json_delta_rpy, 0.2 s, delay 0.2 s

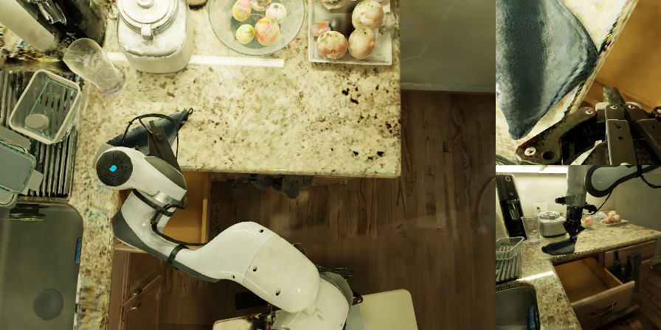R 658 402 90, 12 10 -99, -96 -23 -14, 0. Camera 511 139 1044, 11 -3 -99, -16 -99 1

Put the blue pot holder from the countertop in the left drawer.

{"arm": {"position": {"x": 15.4, "y": -13.0, "z": 2.5}, "rotation": {"roll": 2.7, "pitch": 0.6, "yaw": 1.6}}}
